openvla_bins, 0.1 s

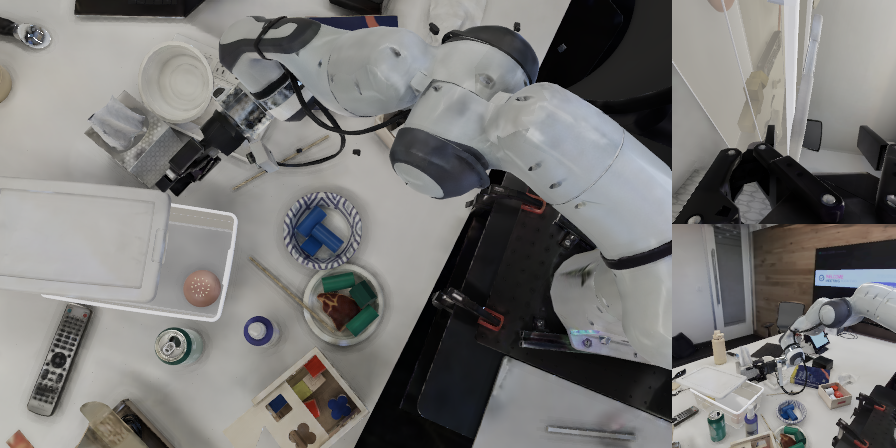R -296 -61 1161, -70 71 1, -6 -4 -100, 76. Camera 1264, 0 -20 -98

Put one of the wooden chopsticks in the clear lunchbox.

130 126 128 128 128 128 219
